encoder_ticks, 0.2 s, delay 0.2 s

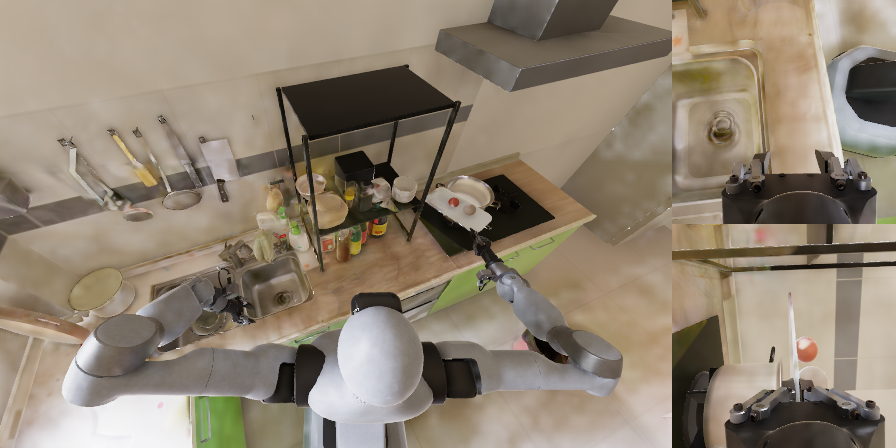R joints -54 1 -9 86 -5 13 30, 585 -537 228, 98 18 -1, 1 -1 100, 5. L joints 55 44 16 -117 -54 -10 43, 258 399 140, 9 -33 -94, -97 -26 0, 54. Camera -120 68 1167, 63 0 -78, -2 -100 -1
1430,2058,1949,3022,1992,2198,2385,5,2676,2546,2228,711,1436,1939,2533,54

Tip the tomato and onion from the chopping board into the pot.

1488,2128,1985,2948,1935,2248,2303,0,2676,2546,2228,711,1436,1939,2533,55
